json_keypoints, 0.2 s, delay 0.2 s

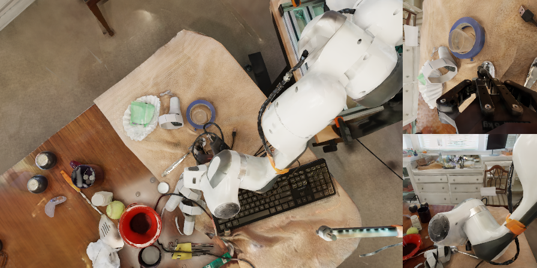R 541 209 49, 8 -60 -79, -47 68 -56, 13. Camera 555 292 1152, -3 -11 -99, -97 26 0
{"arm": {"points": [531.3, 281.3, 143.8, 548.9, 197.6, 58.1, 533.2, 220.0, 39.3]}}

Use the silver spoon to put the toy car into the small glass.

{"arm": {"points": [534.6, 282.0, 136.7, 547.7, 201.3, 48.3, 538.2, 214.7, 36.9]}}
